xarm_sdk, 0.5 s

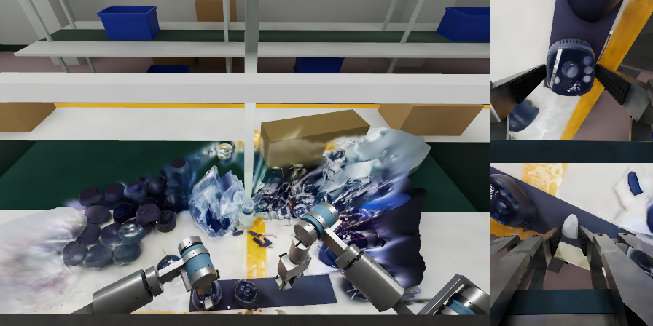R 328 -145 72, 0 0 -100, 44 -90 0, 30. L 313 127 32, 0 -1 -100, -94 -33 0, 82. Base. Camera 52 -1 933, 71 0 -70, 0 -100 0
right.set_servo_cartesian([327.9, -145.5, 71.5, -179.9, 0.2, 25.9])
right.set_gripper_position(272)
left.set_servo_cartesian([312.8, 127.4, 32.2, 179.8, -0.4, -70.9])
left.set_gripper_position(748)
base.move(0.0, 0.0, 0.0)

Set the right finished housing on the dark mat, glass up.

right.set_servo_cartesian([327.8, -145.3, 71.4, -179.9, 0.2, 25.9])
right.set_gripper_position(148)
left.set_servo_cartesian([311.8, 129.3, 26.4, 179.8, -0.2, -70.9])
left.set_gripper_position(620)
base.move(-0.1, 0.0, 0.0)
